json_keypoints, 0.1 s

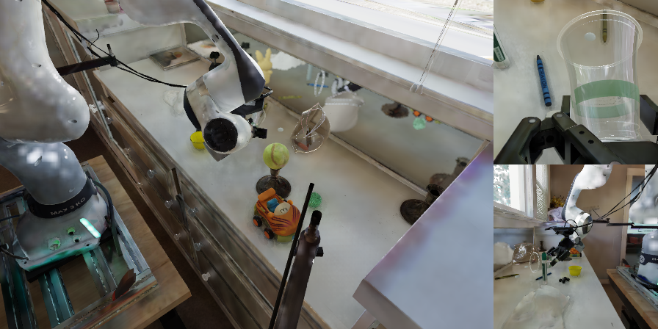R 513 -32 39, 62 54 -56, 66 -75 1, 69. Camera 57 -613 587, 45 57 -69, 79 -62 0
{"arm": {"points": [438.5, -96.9, 105.9, 483.9, 1.9, 38.3, 542.8, -65.2, 38.8]}}

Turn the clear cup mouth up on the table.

{"arm": {"points": [435.7, -86.0, 106.6, 479.4, 16.6, 43.6, 540.7, -48.5, 43.6]}}
